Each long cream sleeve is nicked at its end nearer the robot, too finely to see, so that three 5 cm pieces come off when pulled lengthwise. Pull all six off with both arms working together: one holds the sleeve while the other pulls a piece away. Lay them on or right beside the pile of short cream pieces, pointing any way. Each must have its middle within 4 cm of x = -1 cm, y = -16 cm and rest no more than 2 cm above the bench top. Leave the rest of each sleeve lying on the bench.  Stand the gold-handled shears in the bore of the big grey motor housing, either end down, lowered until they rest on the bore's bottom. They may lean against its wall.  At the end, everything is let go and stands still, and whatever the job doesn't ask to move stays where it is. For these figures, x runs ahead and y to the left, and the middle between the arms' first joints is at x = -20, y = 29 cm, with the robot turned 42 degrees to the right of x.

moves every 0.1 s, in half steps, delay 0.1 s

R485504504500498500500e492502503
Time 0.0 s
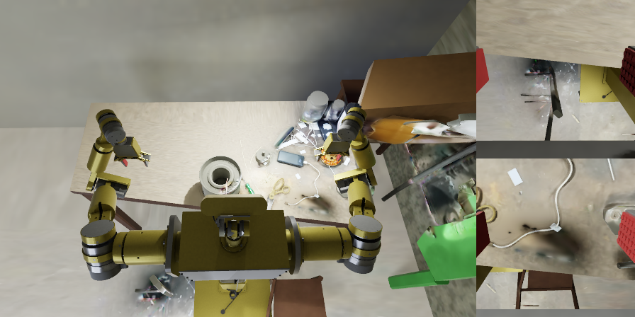C562 R610780402502600503600498502084e638753369 L395783394501600498600499500085e367755361

R443514517504490500500e469506511
R389528524508480501500e444514519
R344538524510470502500e421518522
R315542516514464504500e403520523
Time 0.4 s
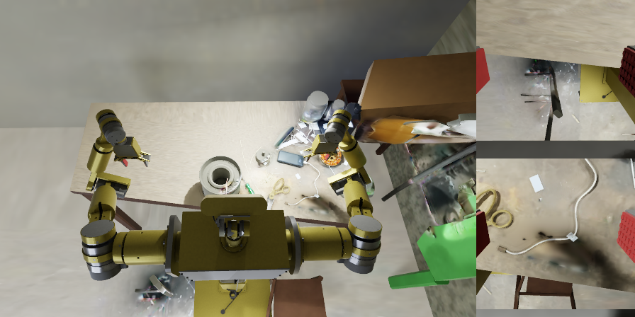C562 R595786405502600506599497512084e630755371 L395783394501600498600499500084e367755361

R297538502517460505500e394520518
R294528488518460508500e394514513
R312516476516462509500e404508506
R351504473514470508500e422504504
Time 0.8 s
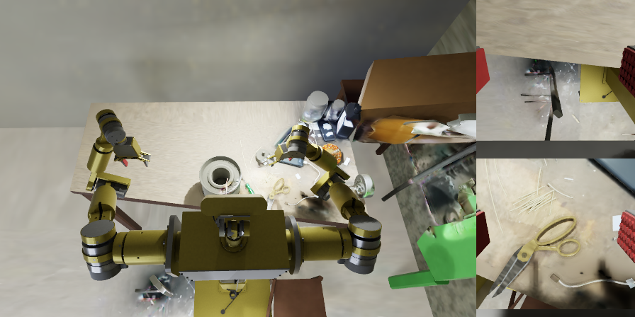C562 R554794405495599516593499538084e611759374 L395783394501600498600499500084e367755361

R408498482510482507500e452500501
R461494494506492502500e480500500
R489492500
R495492502
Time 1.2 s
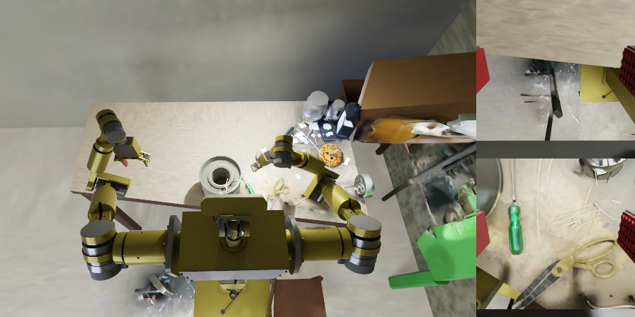C562 R538795401490598520588499548084e602760374 L395783394501600498600499500084e367755361

R494492504
R494492504
R495492502
R497494501
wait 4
R500500500500500500460 L500500500500500500465
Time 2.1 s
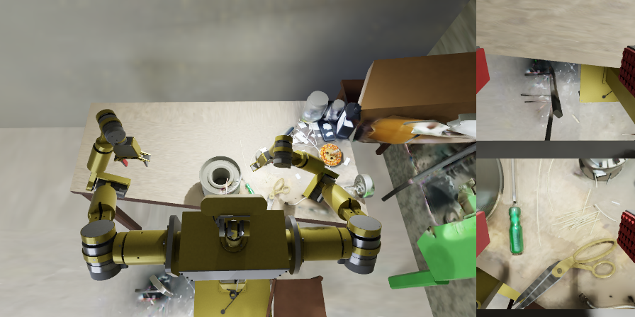C562 R538795402490597520588499548084e601760374 L395783394501600498600499500084e367755361

R500500500500500500460 L500498500500500500465
R500498500500500500460 L500498500500500500474e478486495
R500500500500500500465 L500500500500500500494e478486495
R500500500500500500485 L496500500499500502507
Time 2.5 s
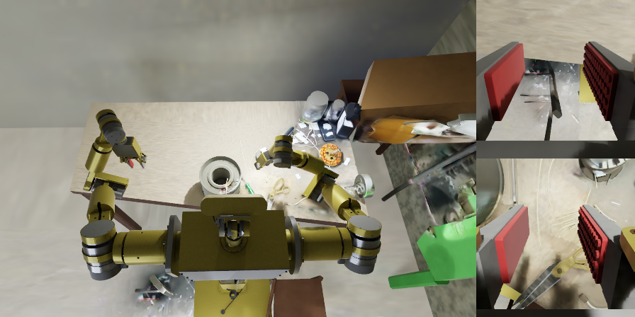C562 R538795402490597521588499548030e601760374 L395783394501600498600499501044e365754361

hold
hold
hold
hold
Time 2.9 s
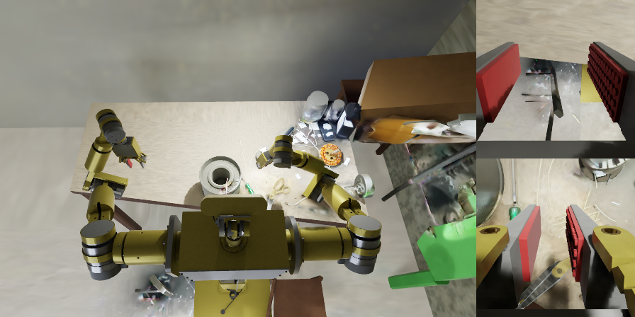C562 R538795402490597521588499548019e601760374 L395783394500600498600500500048e365754361

L509502504501498498500e500500500
L537508516499496491500e511502505
L571516533497494486500e527504514
L602522546495490481500e541504520
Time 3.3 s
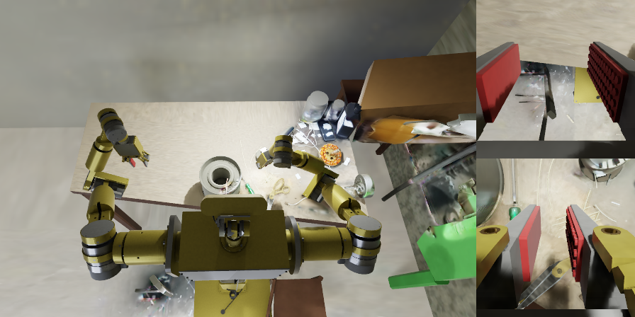C562 R538795402490597521588499548019e601760374 L400784396505600497600495503048e367754362

L630526558495486476500e553504523
L652528567496484474500e563502525
L670530571497482472500e571500526
L680532573494480473500e580498526
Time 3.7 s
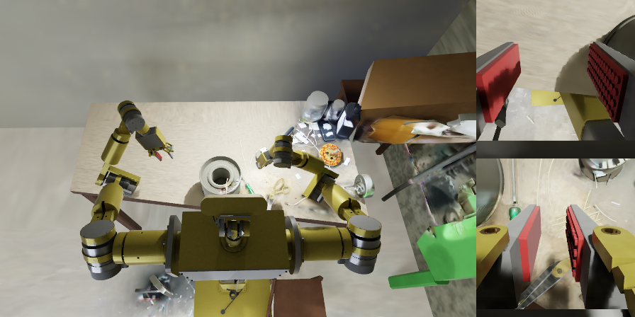C562 R538795402490597521588499548019e601760374 L430790410524597496596477515048e379754367

L684534573495480476500e587492525
L684534573496478479500e591490522
L676534567497478481500e591486515
L668534559500480485500e588484512
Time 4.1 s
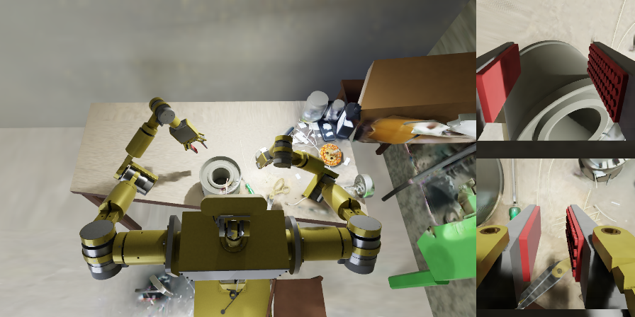C562 R538795402490597521588499548019e601760374 L469797426541591499587461531048e397753371

L656534552501482487500e586482507
L640530545505484489500e580482502
L621524537506486492500e571482498
L601522528504488495500e563480496
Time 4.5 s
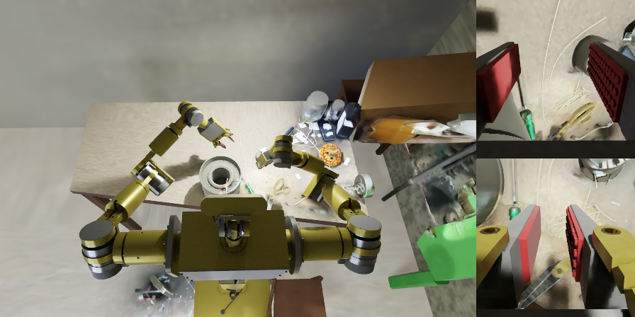C562 R538795402490597521588499548019e601760374 L501804438549587508577452542048e414749372

L579516523504490495500e552482496
L556510516505494498500e535490495
L532506507e519494497
L512502503e504498500
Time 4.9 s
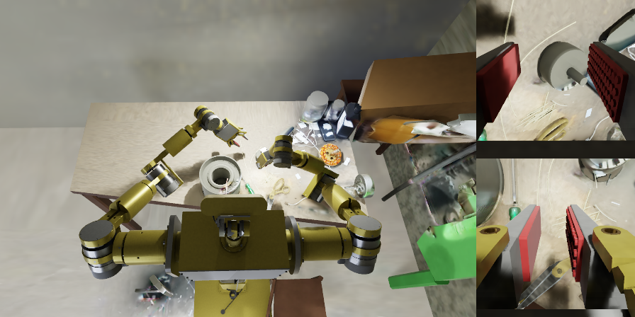C562 R538795402490597521588499548019e601760374 L516807442551585513573449545048e424746372

hold
hold
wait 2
R495504502e500502500
R486518507496500500500e494502499
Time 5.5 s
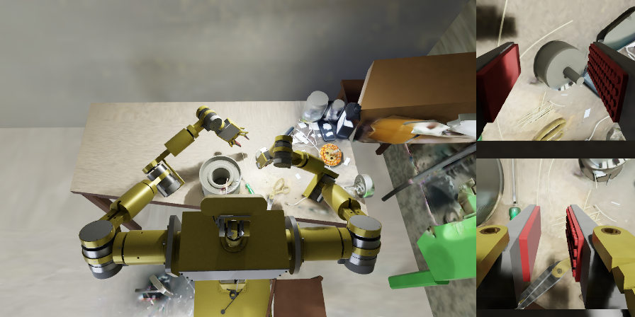C562 R537795402490597521588499548019e601760374 L517807443551585514573449545048e425745372

R475536513492502499500e486502498
R466552518489504495500e475500498
R463566521487504494500e468500497
R461576525485506496500e467500497
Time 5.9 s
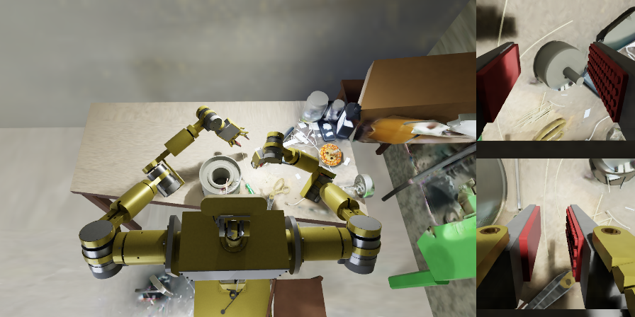C562 R532803405492599515589500546019e598760374 L517807443551585514573449545048e425745372

R466582524485506494500e464498498
R473584523488506493500e465496496
R481584520488506493500e467498497
R490578518490504493500e469498495
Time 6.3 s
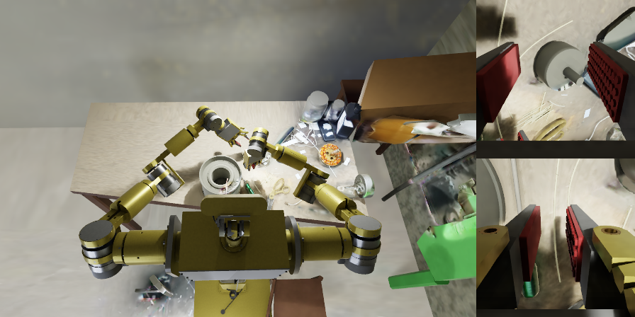C562 R525821411497600505591501542019e591759373 L517807443551585514573449545048e425745372

R496566514492504494500e474498495
R499552508493504495500e480498496
R498530504e488498497
R499510502e496500498
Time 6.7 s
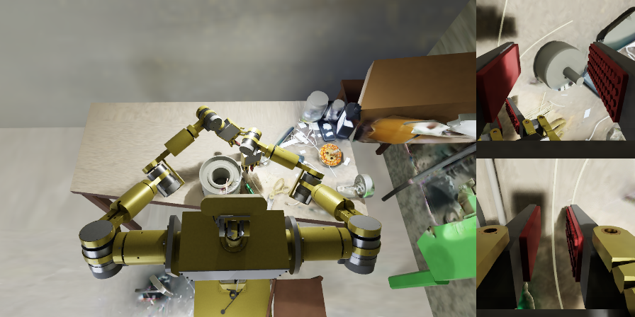C562 R524833413500600499592500540019e586759372 L517807443551585514573449545048e425745372

hold
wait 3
R500502500
R500504500
R498504499
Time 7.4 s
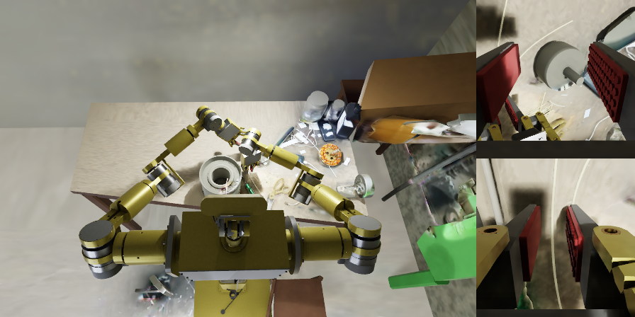C562 R524834413501600499592500540019e585759372 L517807443551585514573449545048e425745372

R498504499
R498504499500500500493e490514489
R500506500500500500493e490514489
R497506497500500500495
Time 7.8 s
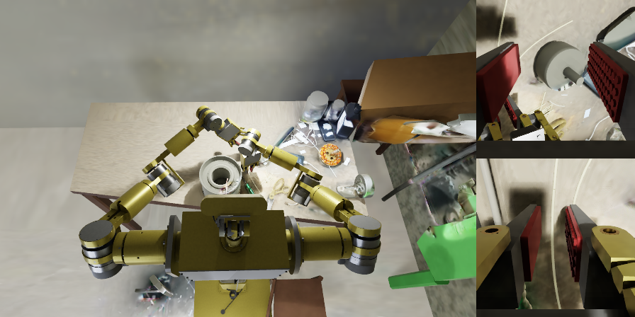C562 R524835414501600500592499540014e584760371 L517807443551585514573449545048e425745372

R499506497
R498506499
R500504500
R500504500
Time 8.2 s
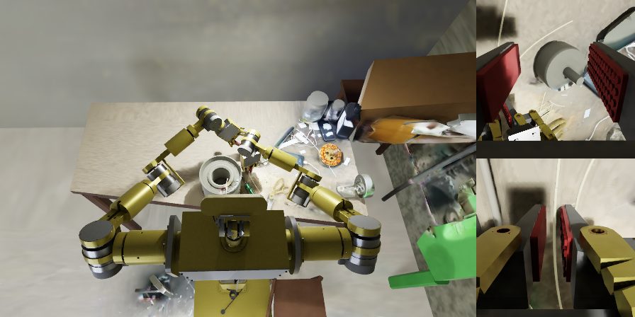C562 R523836413501600500592499540010e584761371 L517807443551585514573449545048e425745372

R500506500
R500506500
R500504500
R500504500
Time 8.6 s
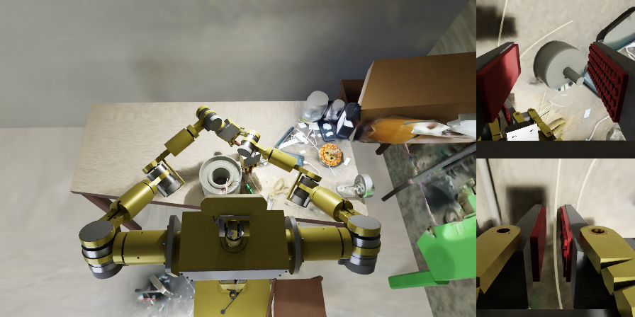C562 R523837413501600500592499540010e584762370 L517807443551585514573449545048e425745372

R500506500
R500506500
R500504500
R500504500e494508493
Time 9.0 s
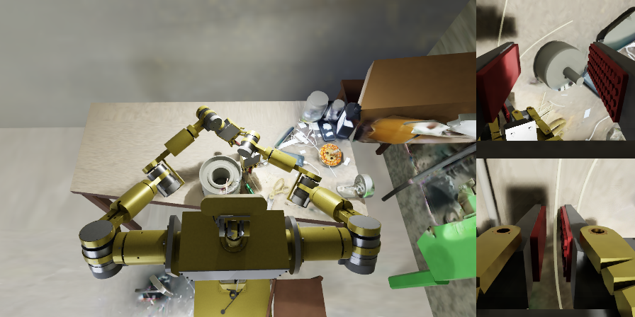C562 R523838413501600500592499540010e584762370 L517807443551585514573449545048e425745372

R500506500e494510493
R499506497
R500504500
R500504500
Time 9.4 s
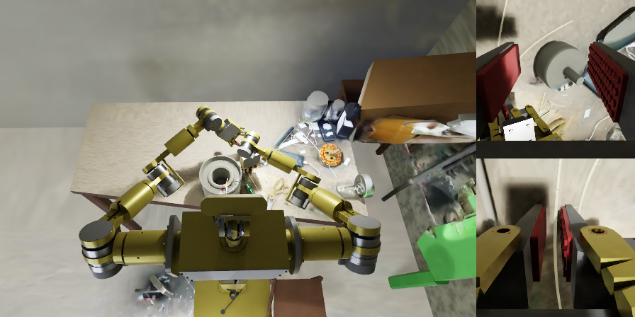C562 R523839413501600500592499540010e583763369 L517807443551585514573449545048e425745372

R500506500
R500506500
R502506501
R500500500
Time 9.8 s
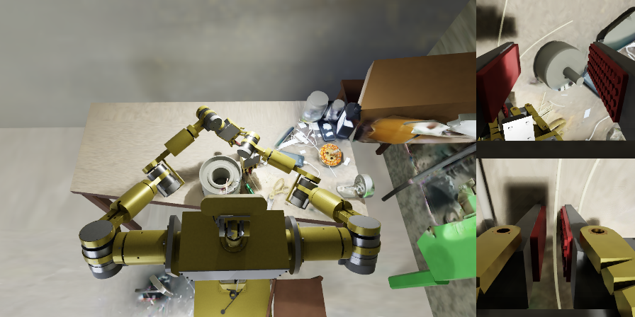C562 R523840413501600500592499540010e583763369 L517807443551585514573449545048e425745372

R500500500
R502500501
R503498499
hold
R500502500
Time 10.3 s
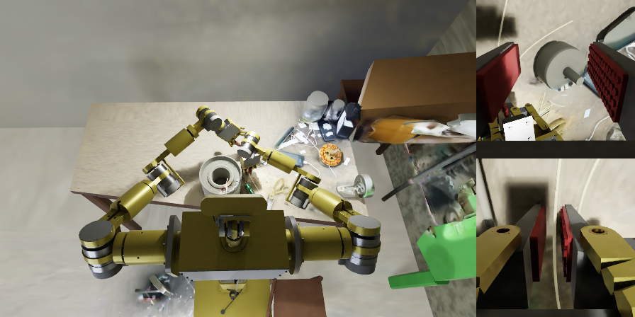C562 R523840413501600500592499540011e583764369 L517807443551585514573449545048e425745372

R497504501
hold
hold
hold
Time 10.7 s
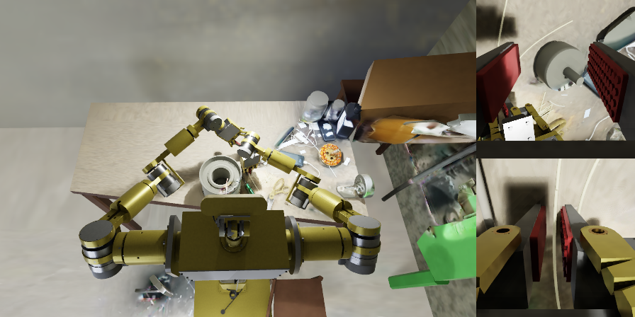C562 R523840413501600500592499540011e583764369 L517807443551585514573449545048e425745372

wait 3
R500500500501500503500
R500500500501500503496
hold
hold
R500500500500500500505
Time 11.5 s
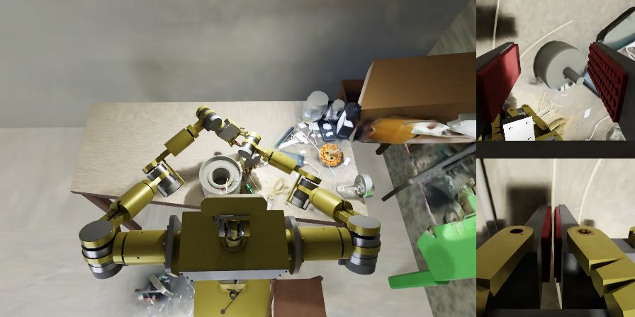C562 R523840413500600500592500540002e584764369 L517807443551585514573449545048e425745372

R500500500500500500505
R500500500500500500505
R500500500500500500505
R500500500500500500505
R501496498500500500505
R500492500500500500505
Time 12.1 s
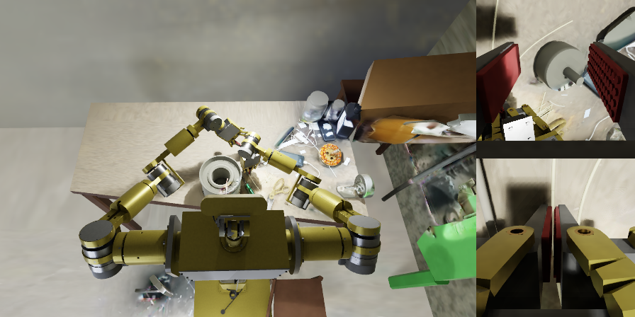C562 R523840413500600500592500540002e584764369 L517807443551585514573449545048e425745372

R501478503502498501505
R502462505504498502505
R503450519507492505500
R507442529510486507500
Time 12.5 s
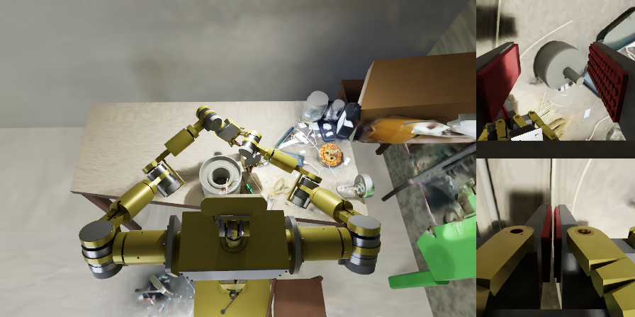C562 R524835414499600502591500542002e585763370 L517807443551585514573449545048e425745372

R515442546515486506500
R518446560515484506500
R519454558512486507500
R518460554512488507500
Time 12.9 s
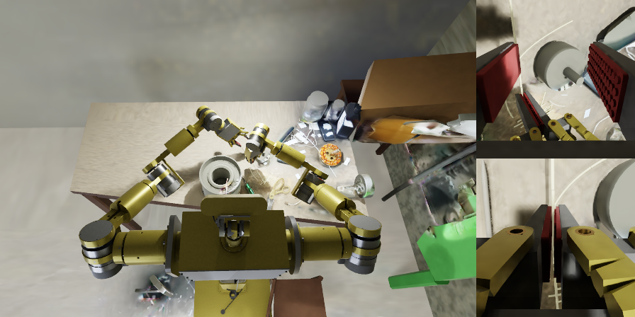C562 R527823424494599510585500552002e591759373 L517807443551585514573449545048e425745372

R514470543511490505500
R511476535507492503500
R505486518504496502500e516484509
R504494506e512490507
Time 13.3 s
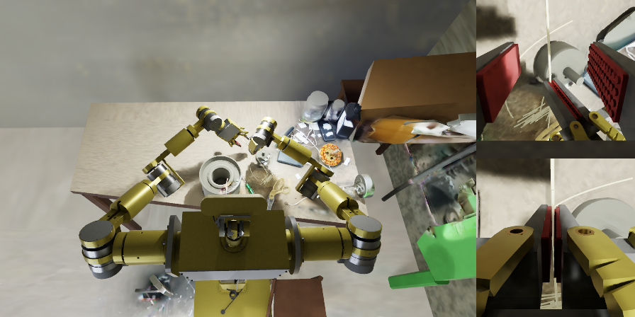C562 R529817432489598516581499558002e595757375 L517807443551585514573449545048e425745372

hold
hold
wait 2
R493488497
R485476496
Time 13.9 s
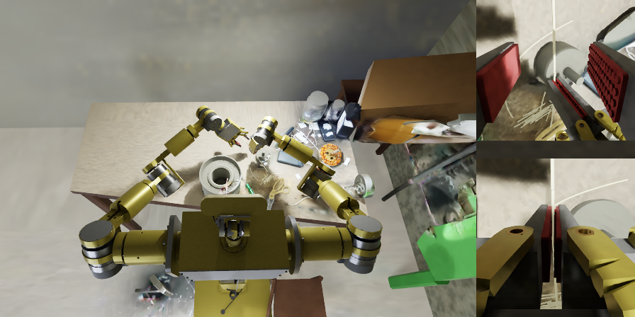C562 R529817433489598517582499558002e596755376 L517807443551585514573449545048e425745372

R480470496
R480468496
R483472495
R485474496e494474508
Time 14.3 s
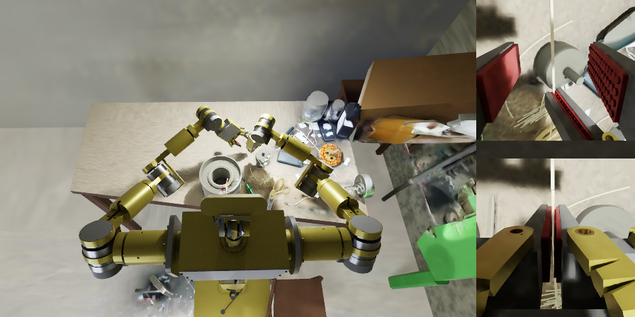C562 R525810432489598517581499558002e594752377 L517807443551585514573449545048e425745372

R490486498e501482507
R499494502
hold
hold
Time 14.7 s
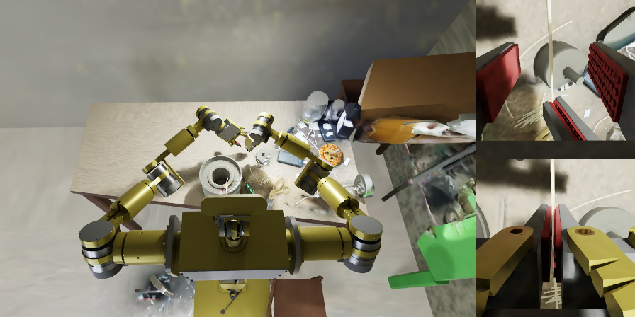C562 R524808431489598517581499558002e593749378 L517807443551585514573449545048e425745372

hold
L500500500501498498460
L500498500501498498460
L498502499500500500463
L500500500500500500483e491490505
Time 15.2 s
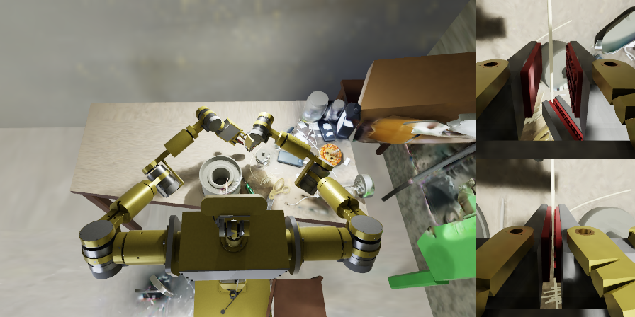C562 R524808431489598517581499558002e593749378 L517807443551585514573448545009e425746372

Le491492505
hold
hold
hold
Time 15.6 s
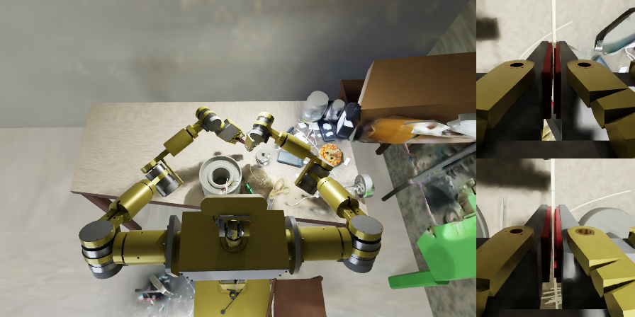C562 R524808431489598517581499558002e593749378 L517807443551585514573449545001e424745372

hold
R500500500500500500528
R500500500500500500528
R500500500500500500520
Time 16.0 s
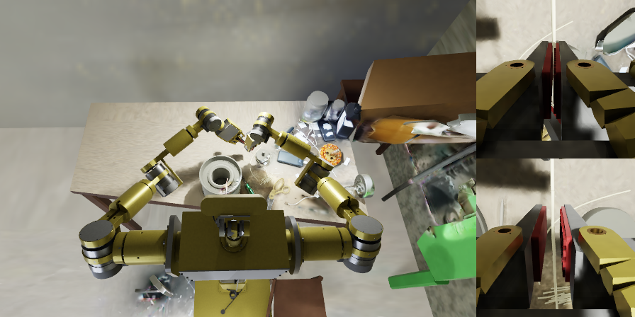C562 R524808431489598517581499558018e593749378 L517807443551585514573449545001e424745372

hold
hold
hold
R503502497e505506498
R513512486502500501500e520522493
